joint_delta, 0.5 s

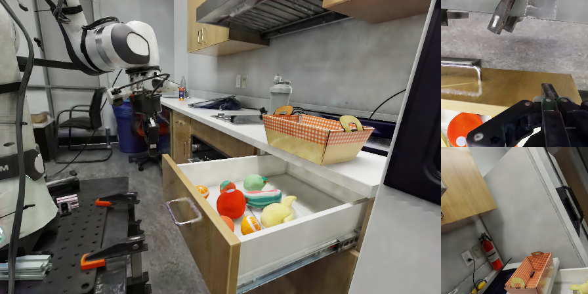R joints 15 -13 22 -168 -12 152 42, 270 160 189, 5 -19 -98, -10 98 -19, 0. Camera 220 -471 388, 37 89 -27, 93 -37 5

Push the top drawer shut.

R416667503577286571642499
